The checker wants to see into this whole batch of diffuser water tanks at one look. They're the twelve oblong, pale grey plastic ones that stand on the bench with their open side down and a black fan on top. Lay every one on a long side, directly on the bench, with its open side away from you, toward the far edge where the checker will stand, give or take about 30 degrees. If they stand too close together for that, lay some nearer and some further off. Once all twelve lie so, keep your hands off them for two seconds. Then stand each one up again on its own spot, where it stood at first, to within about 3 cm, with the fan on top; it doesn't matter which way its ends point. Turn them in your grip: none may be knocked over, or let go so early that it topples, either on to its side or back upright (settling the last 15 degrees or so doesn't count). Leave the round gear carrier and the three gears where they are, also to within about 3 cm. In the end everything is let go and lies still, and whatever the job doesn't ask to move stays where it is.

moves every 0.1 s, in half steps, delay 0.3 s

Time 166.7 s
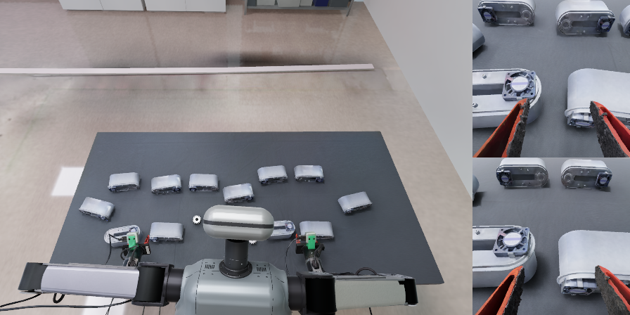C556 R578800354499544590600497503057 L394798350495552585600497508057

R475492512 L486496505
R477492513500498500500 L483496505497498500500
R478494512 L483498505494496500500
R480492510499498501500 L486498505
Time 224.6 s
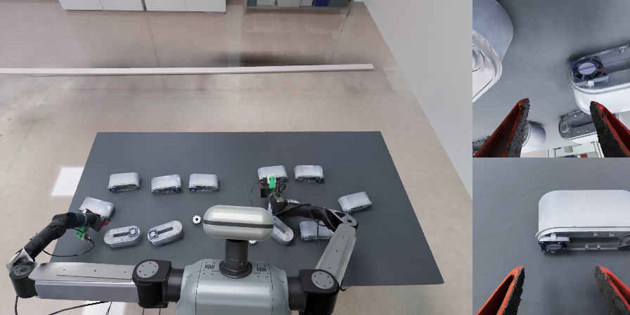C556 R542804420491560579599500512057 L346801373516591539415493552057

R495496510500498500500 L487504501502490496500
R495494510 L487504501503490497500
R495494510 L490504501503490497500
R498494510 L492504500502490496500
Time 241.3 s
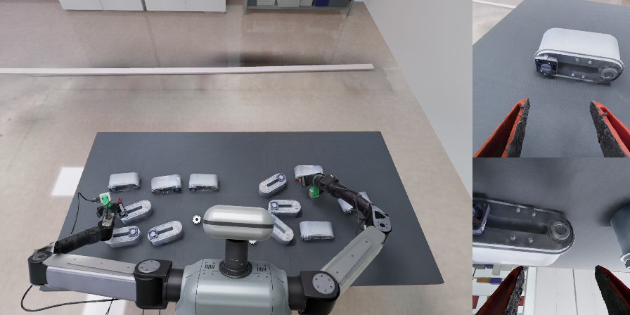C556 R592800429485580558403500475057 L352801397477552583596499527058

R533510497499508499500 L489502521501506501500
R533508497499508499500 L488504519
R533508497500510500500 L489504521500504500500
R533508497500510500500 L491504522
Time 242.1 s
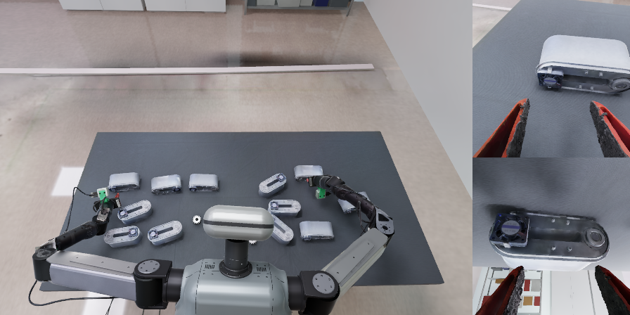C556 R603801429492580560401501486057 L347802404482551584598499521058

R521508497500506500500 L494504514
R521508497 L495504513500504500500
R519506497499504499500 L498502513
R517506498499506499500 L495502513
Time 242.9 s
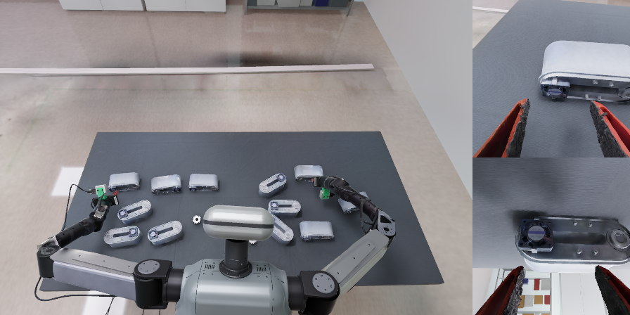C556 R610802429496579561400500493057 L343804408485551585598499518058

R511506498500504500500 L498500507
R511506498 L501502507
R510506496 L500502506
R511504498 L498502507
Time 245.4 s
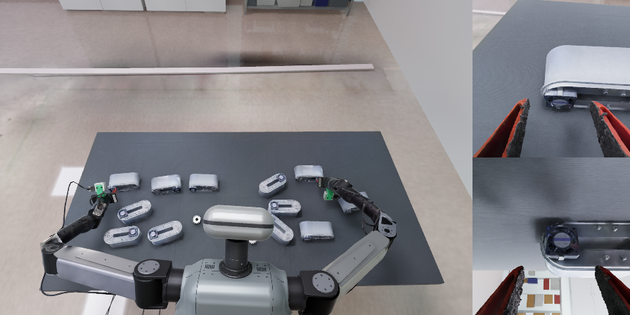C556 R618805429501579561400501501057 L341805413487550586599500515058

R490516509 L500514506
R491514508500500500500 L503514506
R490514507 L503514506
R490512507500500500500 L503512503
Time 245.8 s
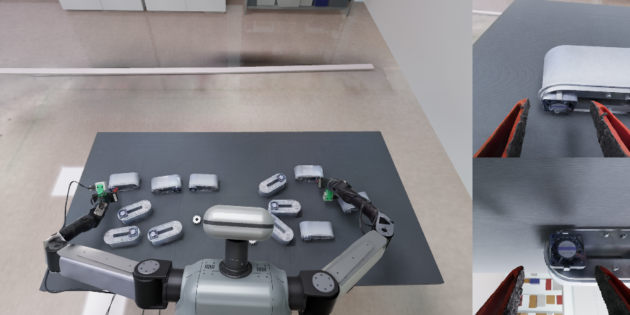C556 R618808430502579561400501502057 L341807414488550586599499514058

R493512507 L500510503
R491510508 L500510503
R491508508 L501508504
R488506508 L501508504
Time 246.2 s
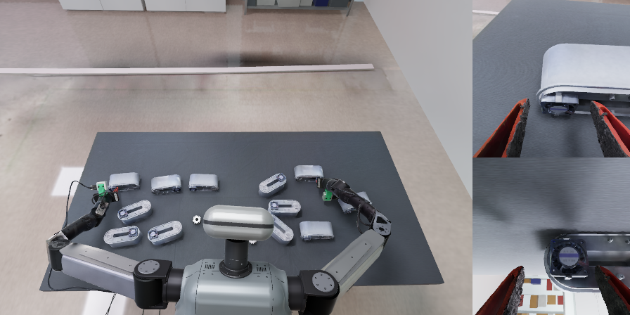C556 R618810431503579561400502503057 L341809416489550586599499514058

R490506507 L501508504
R491506508499500501500 L500508506
R491506508 L500508506
R491504508 L501506504
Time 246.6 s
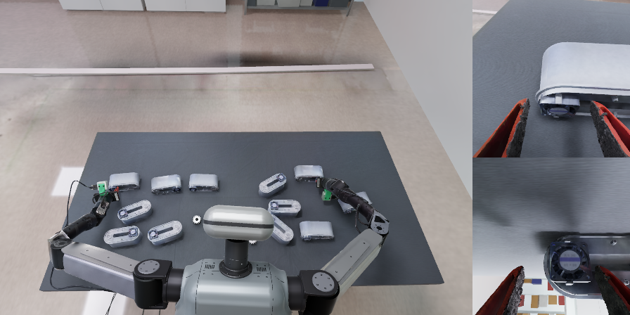C556 R618811432503579561400502503057 L341810417489550586599499514058

R491502508 L501504504
R491502508 L500504506
R492502510 L500504506
R491502511 L501504507
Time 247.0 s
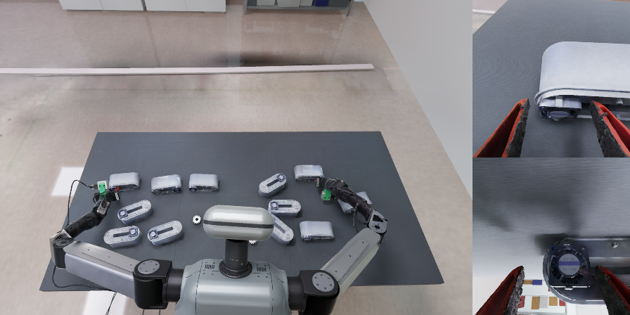C556 R618812433504579561400501504057 L341811418489550586599499514058

R492500510 L501502507
R490500507 L501502504
R491498505
R493498504
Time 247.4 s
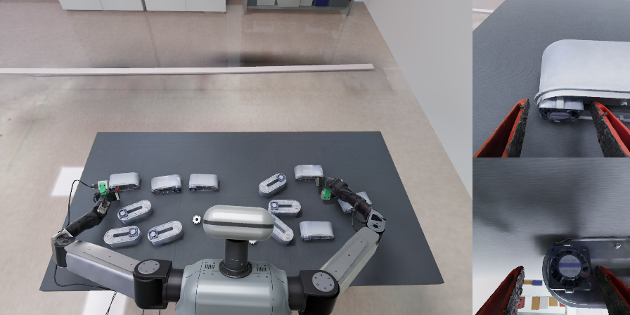C556 R618813434504579561400502504057 L341812419489551586599499514058

R493498504
R494498503
R494498503
R496498501
hold
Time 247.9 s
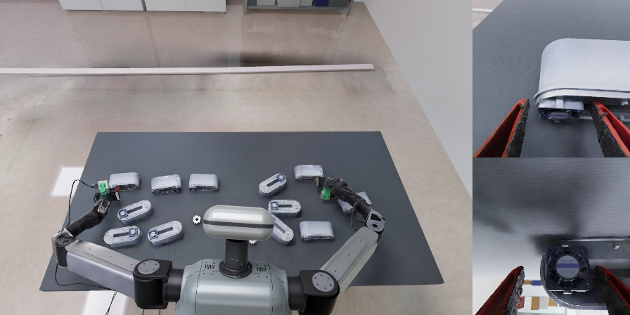C556 R618813434503579561400501504057 L341812419489551585599499514058

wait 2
R500500500500502500460 L500500500500500500460
R500500500500502500460 L500500500500500500460
R500500500500500500460 L500500500500500500460
R500500500501500499463 L499500499500500500462
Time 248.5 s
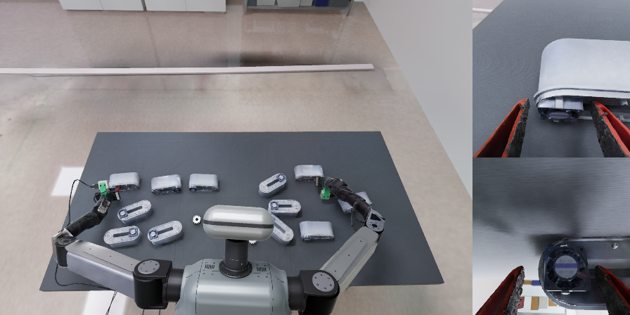C556 R618813434503579561400501504051 L341812419489551586599499514051

R501500499500500500463 L499500499500500500462
R500500500500500500463 L499500499499500501462
hold
hold
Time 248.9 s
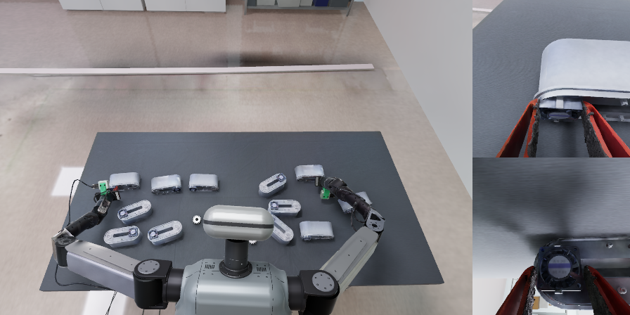C556 R618813435504579561400501504038 L341812419489551586599499514039

hold
hold
R499494499501504504490 L503488500500502503490
R496488498501510507490 L503476500498504507490
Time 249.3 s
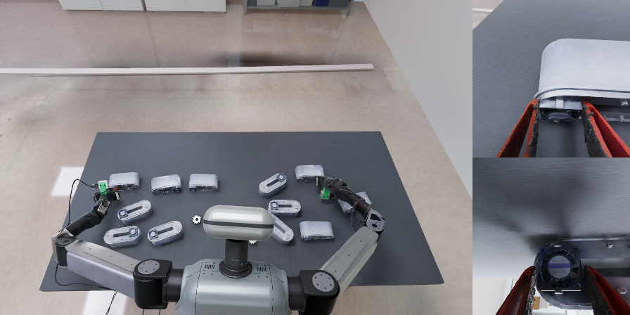C556 R617813435503579561400501504038 L341812419489551585599499514039

R494486497501512510490 L506470500498504507490
R496484498502510509490 L500468500498502504490
R500480500504512510490 L499466501498504510490
R500480500504514510490 L501462501495508515490
R499480499504514513490 L506462503495508515490
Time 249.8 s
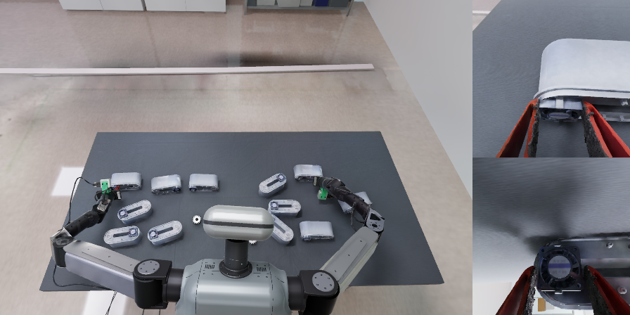C556 R615813434503580561401496510038 L343810419490552585599503510039

R496480498504514513490 L503460503497506514490
R496480498505518514490 L504462502495508518490
R496480498504520516490 L507464502493510520490
R494480497504520516490 L507464502495512518490
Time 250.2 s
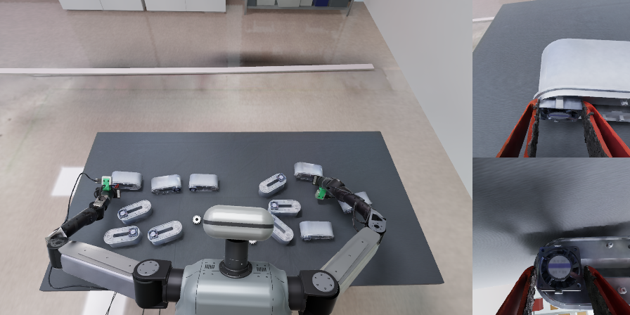C556 R614811433502579561403487519038 L344804419489554583599514503039

R494480497503522519490 L510464502493514522490
R492480497506524522490 L510464502492514527490
R494482497504518516490 L508472503494510517490
R495484494504518516490 L511474503492512518490
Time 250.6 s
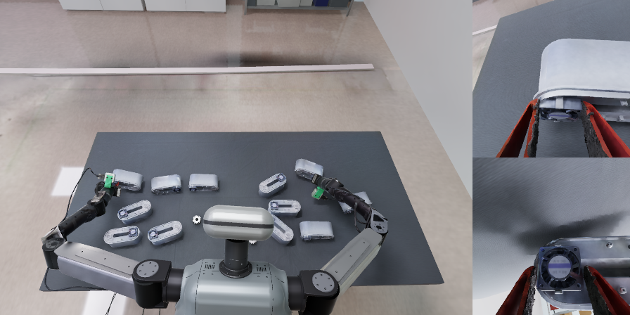C556 R612809432502578562409476533038 L346798419489557581595529493039

R493482495505526523490 L511472501490518528490
R496484498504516516490 L510476502495510515490
R496484496504516516490 L510478502495510515490
R493482495505526523490 L510478499490518525490
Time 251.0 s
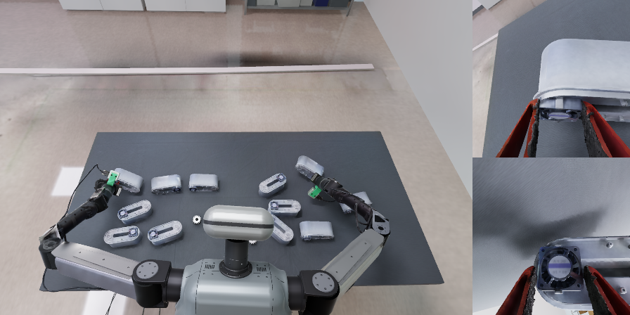C556 R609807431501577564420463546038 L348794419487560579587545480039

R489482494505528526490 L517474501489522529490
R489484494505528526490 L517474504487522528490
R489482494505528526490 L518478502487522528490
R489484494505528526490 L518478505487522528490
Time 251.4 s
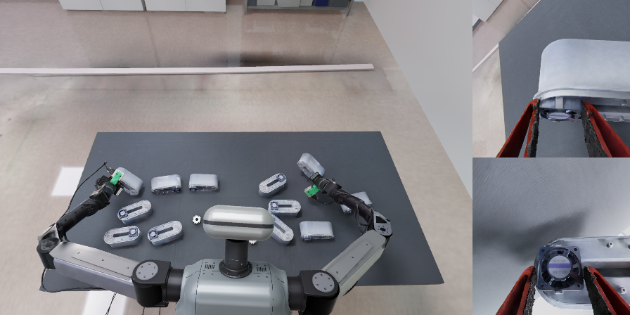C556 R607805430500576565435450557038 L351791419486563577576557467039

R489486494505528526490 L522482504487524528490
R488486492505528526490 L522482504489524526490
R488488492503526527490 L522486504488524525490
R489490491503526527490 L522488504486526526490
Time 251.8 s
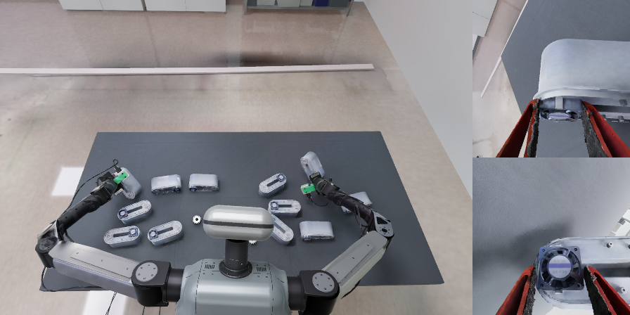C556 R604803428499574567459438567038 L353787419484567573555567451039

R492490491503528527490 L524488505486526526490
R488492490503528527490 L525490507488526525490
R488494490503526527490 L525492507488526525490
R488494490503526527490 L525494504488528525490
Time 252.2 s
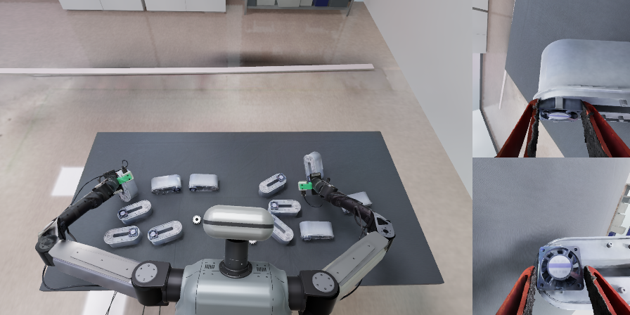C556 R601802427498572569487431571038 L356785419482571569531570436039

R489496488502526528490 L525494504486528523490
R489496488502526528490 L522496504486528523490
R488496490503526527490 L524498505486528523490
R488498490503526527490 L525500504486528523490
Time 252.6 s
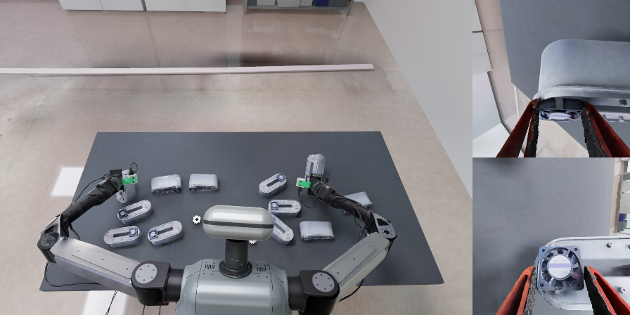C556 R597800425497570571516430570038 L359785419481574565505567426039

R488498490502524528490 L525502504486528523490
R489498488502524528490 L525502504485530522490
R489498488502526528490 L525504504485530522490
R489500488502526528490 L524506505485528522490
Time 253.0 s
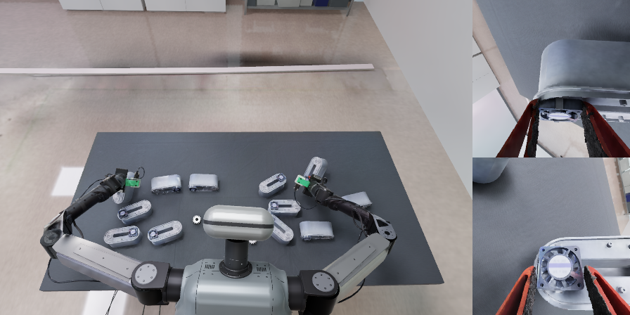C556 R594800424496568573544436563038 L363785419480577561478557421039

R488500490502524528490 L522510504485530522490
R488502490502524528490 L525512504485530522490
R489502488502526528490 L521514502485530522490
R486502488500524530490 L521518502484532520490
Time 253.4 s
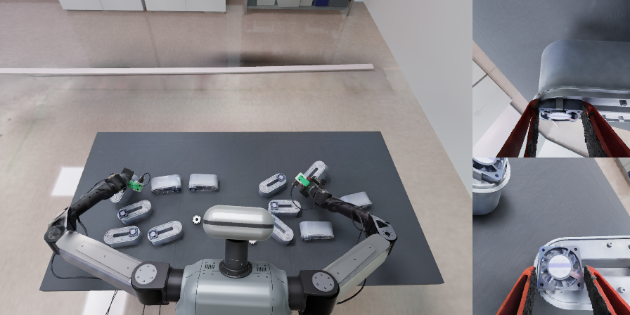C556 R591799422495566575568447551038 L367787419480580556453542423039

R486504488502522528490 L520524501484530518490
R491504490502522526490 L520526501485526516490
R495504491499514517490 L514518501490518512490
R496504493499512514490 L513518502492516510490
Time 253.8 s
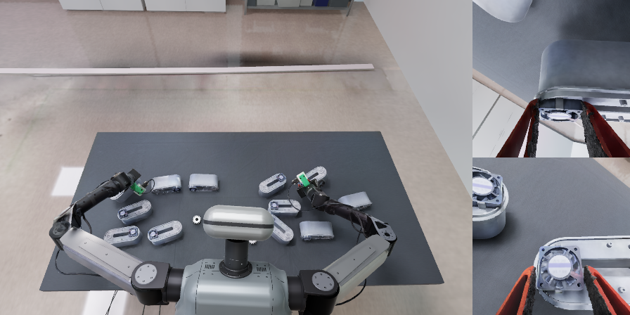C556 R588799420494565576586464537038 L371789419480583552431526432039

R495504494501514516490 L508518500492516510490
R492504494501512516490 L508520500491514511490
R492504494501510513490 L508518500491512508490
R493504495501508513490 L510516502494510505490
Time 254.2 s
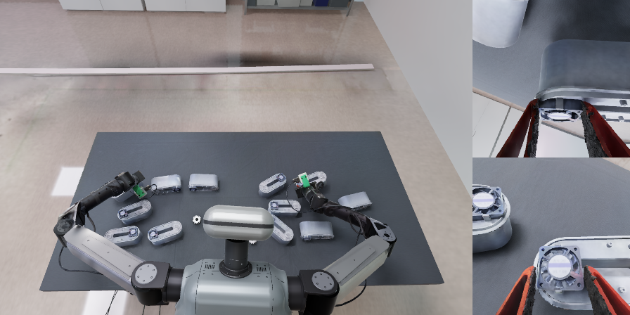C556 R586800419494564577594477526038 L374793420480585549421515441039

R493504495499508511490 L506516500496508504490
R496504496501508510490 L504514499496508504490
R494504497501506507490 L503514500496508504490
R495504494500506508490 L503512500496506504490
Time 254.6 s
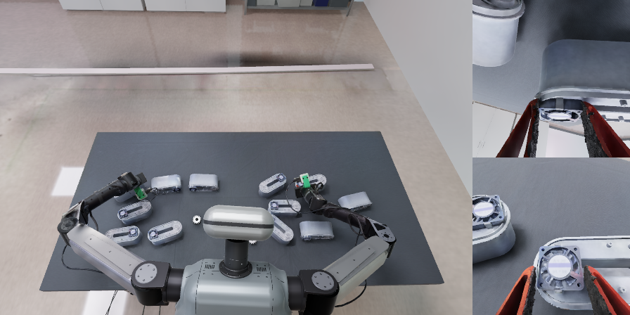C556 R586801418494563578597486518038 L375797419479586547416508447039

R496504496500506508490 L503512500497506503490
R496502498501504504490 L504508502497506503490
R496502498500502503490 L501508501
L501508501
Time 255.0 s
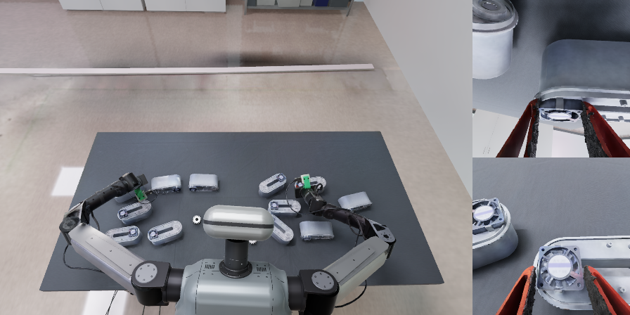C556 R585802418494562578599493513038 L375799419479587545413504450039

R496502498500502503490 L503508500
R496502498 L501508501500502503490
R496504498501502504490 L501508501
R496504498 L501508501499504501490
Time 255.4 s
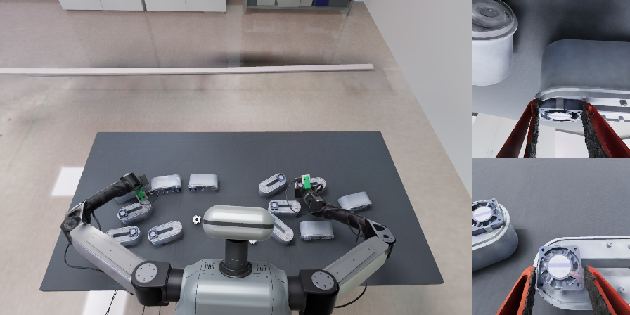C556 R585802417495562578599494511038 L376800419479587545412503452039

R496504498 L501508501
R496504498500502503490 L500508500
R497502500 L503508500
R497502500500502503490 L503508500499502501490
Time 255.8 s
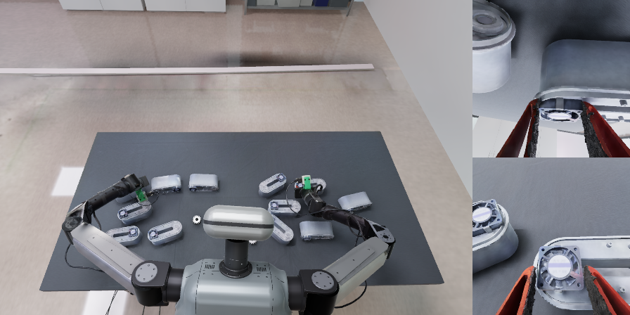C556 R585803417495562578600496509038 L376802419478587545412502453039

R497502500 L501506501
L500504503
hold
hold
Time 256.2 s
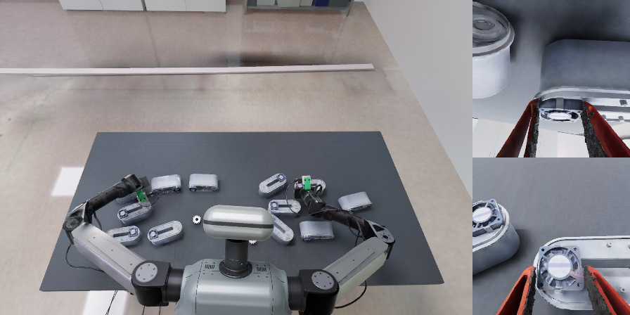C556 R585803417495562578600498508038 L376803419479587544411502454039

hold
hold
hold
hold
hold
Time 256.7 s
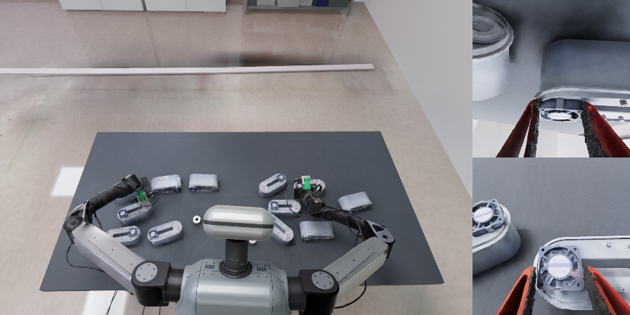C556 R584803417495562578600499508038 L376804419478587544411501454039

R500500500501500501521 L500500500500502500520
R500500500501500501521 L500500500500502500520
R501502499500500500518 L499500499500500500518
hold
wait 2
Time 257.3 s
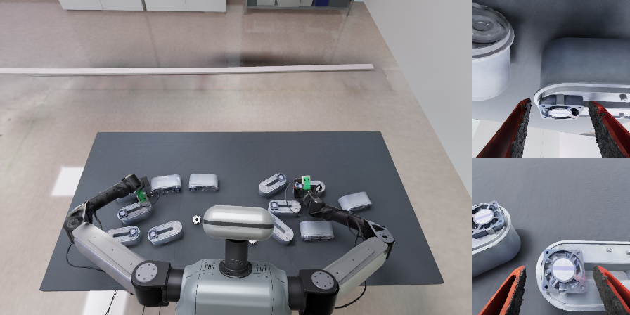C556 R584803417495561579600499508056 L376804419479587544411501455056

hold
R501484499 L501484499
R501468499 L501468499
R510468496500500500500 L507470502
R527472497499500499500 L507484499
R536484492 L516494496501502501500
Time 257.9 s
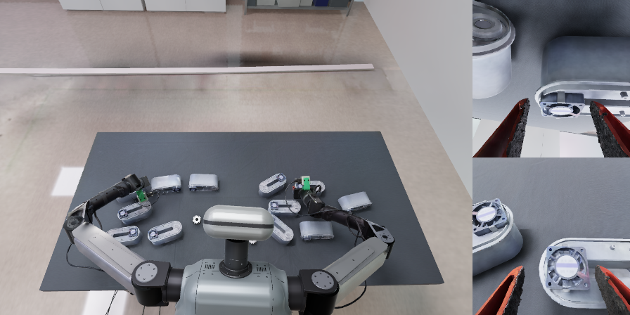C556 R583803416493562578600500509057 L377802420479587545411501455057

R537486490499500499500 L520496495501504501500
R532490490 L521496497
R533490489499500499500 L519498497500504500500
R532492487499498499500 L521498497503506500500
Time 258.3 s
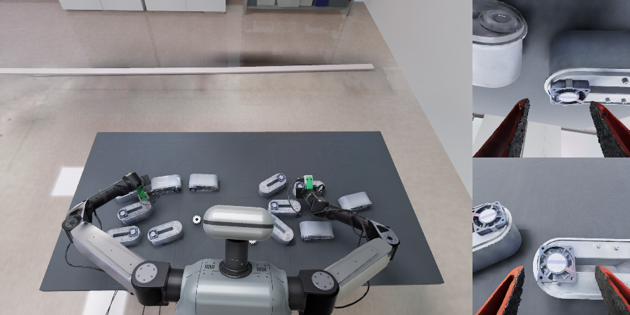C556 R586800415493563577600500509057 L379799420479587546410501457057

R530492489499500499500 L521500497
R533492489496500498500 L521500497
R532492487 L521500497500504500500
R533490492 L521500497
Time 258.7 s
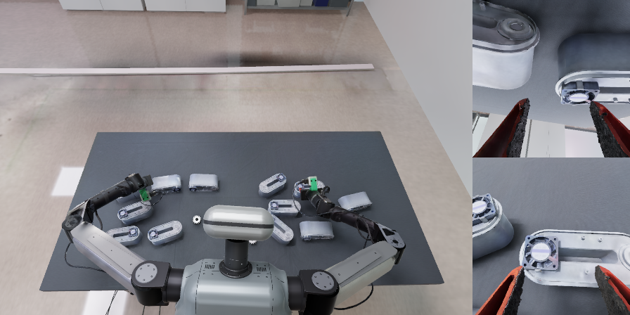C556 R591799412492565576599499511057 L383798419480586547409502459057

R534494490499500499500 L521500497501504501500
R535496487 L523502495503504500500
R533494489499500499500 L524504497
R535496487497500497500 L523504495500504500500
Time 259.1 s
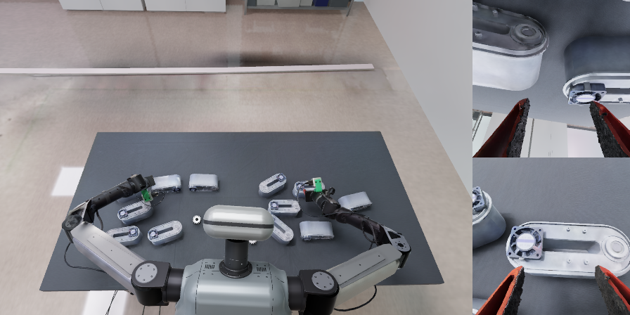C556 R595799410492566574599499512057 L385798419481585548408502460057

R535498487 L524502497501506501500
R534496490497500500500 L526502495
R536496489 L523504495500504500500
R537496488496502498500 L524504497
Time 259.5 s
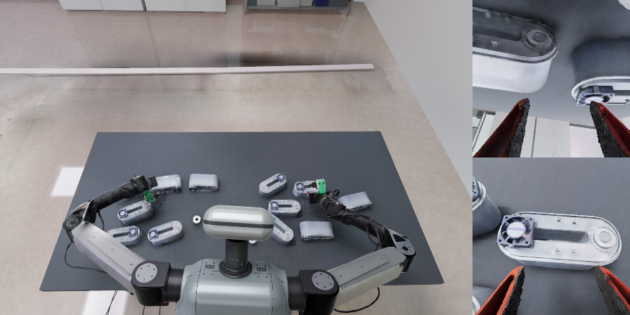C556 R599799407490568573599499514057 L389798418481585550407502463057

R536496489 L523504495500504500500
R534496490499500499500 L526504495501506499500
R534496490 L524504494
R536496489499500499500 L523504495501504501500
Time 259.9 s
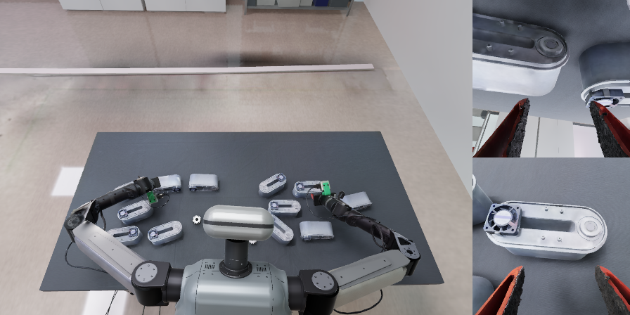C556 R604800404490570571599499515057 L393798418482584551406502465057

R536498486496500498500 L524504497
R536498486 L526504495500504500500
R536498489 L524504497501504499500
R535498487497500497500 L523504495503504500500
